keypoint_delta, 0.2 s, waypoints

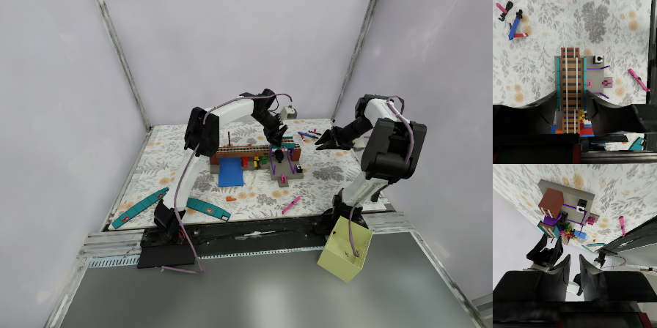R 289 508 645, -48 83 28, 8 35 -93, 18. L 146 564 755, 71 70 5, 7 1 -100, 58. Camera 707, 0 69 73, 100 0 0

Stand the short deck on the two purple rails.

R500500500500498504500501496 L499503501498499543503499461
